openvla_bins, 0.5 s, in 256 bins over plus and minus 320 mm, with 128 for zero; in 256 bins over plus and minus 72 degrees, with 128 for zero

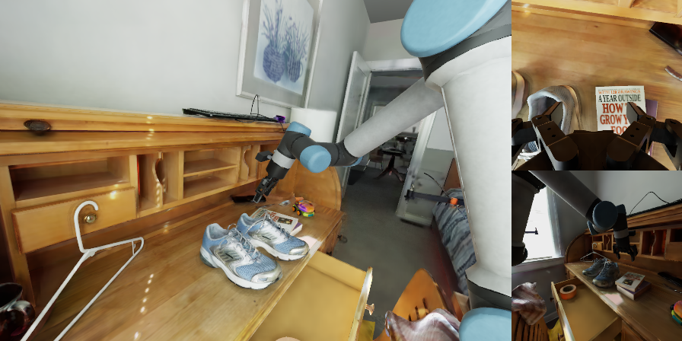R 22 101 786, -43 82 37, 45 -16 88, 85. Camera 571, 10 -96 -24

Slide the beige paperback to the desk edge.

137 126 138 130 126 130 255
